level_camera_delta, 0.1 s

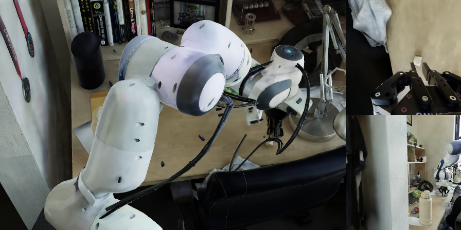R 296 1112 843, 2 100 -1, -3 1 100, 21. Camera 1175, -1 77 64, 100 1 0

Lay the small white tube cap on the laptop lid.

R503501504501523502530
